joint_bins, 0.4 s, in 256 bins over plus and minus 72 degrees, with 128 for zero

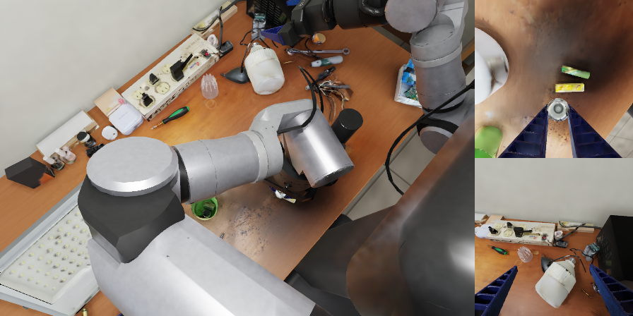R joints -12 -7 -6 -139 -15 87 -92, 444 -203 244, 81 16 -56, 18 -98 -2, 103. L joints -81 28 -97 -115 63 73 51, 192 27 50, 0 0 -100, -96 -29 0, 26. Camera 154 213 720, 24 -25 -94, -71 -70 0

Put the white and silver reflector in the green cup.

128 128 128 128 128 128 128 255 131 149 134 124 132 127 131 48
